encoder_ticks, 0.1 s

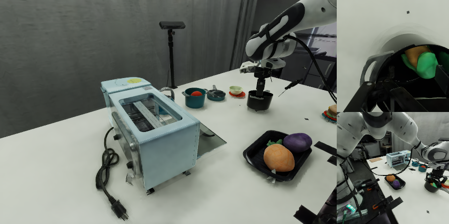R joints 3 46 -31 -88 22 125 119, 634 -270 63, -8 -4 -100, 45 -89 0, 60. Camera 272 563 457, 70 -49 -52, -59 -81 -3
2083,2575,1694,1042,2304,3469,3407,60

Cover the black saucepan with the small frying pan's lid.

2092,2551,1679,1047,2291,3438,3413,60
